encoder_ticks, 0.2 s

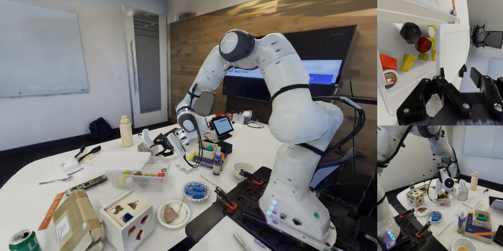R joints -14 39 17 -117 119 147 -69, 644 129 196, 59 60 -54, 42 34 84, 54. Camera -94 563 658, 68 -65 -34, -68 -73 3
1889,2492,2244,712,3402,3716,1262,54

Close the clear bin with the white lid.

1903,2497,2245,715,3432,3745,1249,53
